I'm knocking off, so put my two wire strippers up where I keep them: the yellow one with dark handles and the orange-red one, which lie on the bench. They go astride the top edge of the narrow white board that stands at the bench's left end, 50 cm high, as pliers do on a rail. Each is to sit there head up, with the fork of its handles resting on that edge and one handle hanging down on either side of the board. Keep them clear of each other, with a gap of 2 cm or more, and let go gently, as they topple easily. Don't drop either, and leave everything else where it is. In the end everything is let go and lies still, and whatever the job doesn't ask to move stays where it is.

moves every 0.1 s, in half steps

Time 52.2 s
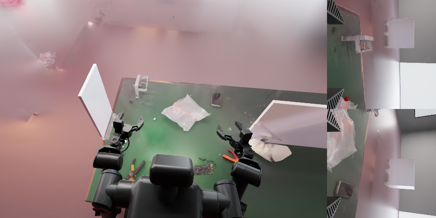C555 R597740396478527594597501522108e583767273 L458741410521525595598500478108e437772284

R505508489494496497494 L499506488492506503500
R510514479489492491495 L498514474484512504500
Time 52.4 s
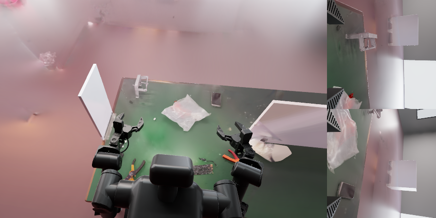C555 R597741395477530592597500525106e586766272 L459743408524530592597499475108e436772285

R521526464480486484484 L491512465480514506493
R526538451472482479486 L488516459477516508493
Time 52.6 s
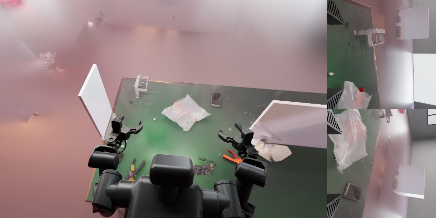C555 R599744390473539588595497531099e594763270 L459746403529538588595499469106e432771289

R535544444469480473477 L489506473484512505490e443484532
R535546442467478471483e610426453 L491500485492506503492
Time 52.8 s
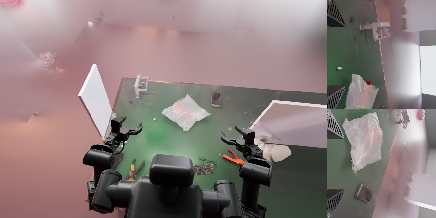C555 R601749385470551581592491539086e605757266 L460746401534542584593498464100e426769292

R535552442463478471477e607414460 L478512484488504505490
R535552442463476471484 L486518475483508508493
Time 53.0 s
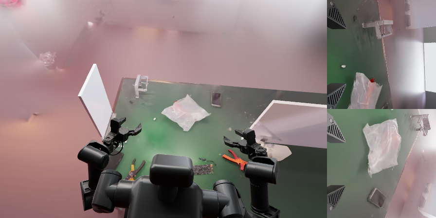C555 R604754379469564571587488548074e615748262 L460747398536546581592498461095e418766293

R531554445463476471477 L480528462475512510491e377434512
R531554447463476469483 L483532449471516513493e377422512
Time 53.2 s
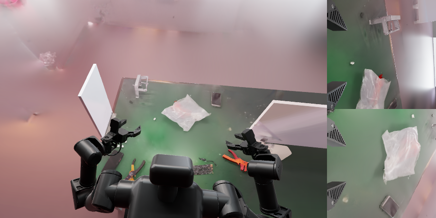C555 R607759373471575559580486558062e623739260 L460750394538553576590498456090e407760294

R528554451463476469477 L486550419460520518491e366394507
R528556453463476471484 L492568398450522523493e361362499
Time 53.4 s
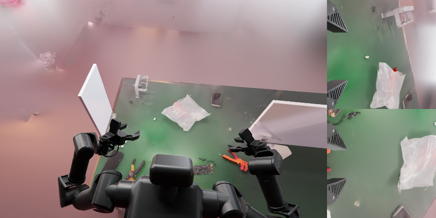C555 R610764369475585546573486566050e629730261 L459754385540565564586497449085e394749294

R524558456463474471487 L501580379445518529491e369332496
R522560458461474472493 L504584375447512533494
